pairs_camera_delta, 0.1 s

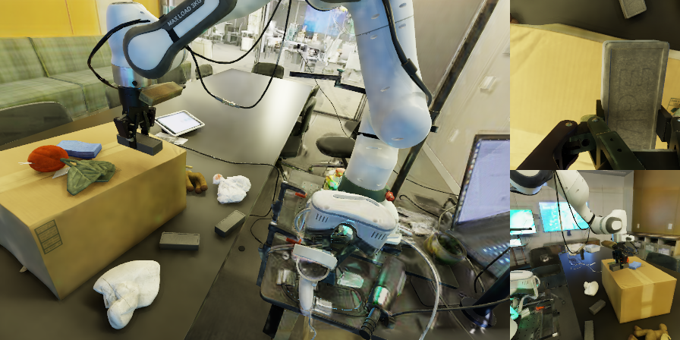R -344 -85 735, -15 84 53, -30 47 -83, 45. Camera 691, 15 -84 -52

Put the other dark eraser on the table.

position x=+6 y=-5 z=-4 rotation rx=-0.3 ry=-1.2 rz=-0.5 grip=-40
